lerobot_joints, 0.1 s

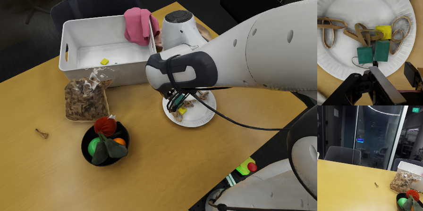R joints -14 -10 -2 -147 -2 136 -17, 410 -125 91, -3 -1 -100, -3 100 0, 43. Camera 127 204 763, 37 -32 -87, -66 -75 0
{"j1.pos": -14.4, "j2.pos": -10.1, "j3.pos": -2.4, "j4.pos": -146.7, "j5.pos": -2.2, "j6.pos": 135.7, "j7.pos": -16.7, "grip.pos": 51}

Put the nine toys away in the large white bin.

{"j1.pos": -15.0, "j2.pos": -11.4, "j3.pos": -3.2, "j4.pos": -149.4, "j5.pos": -1.7, "j6.pos": 139.1, "j7.pos": -16.5, "grip.pos": 50}
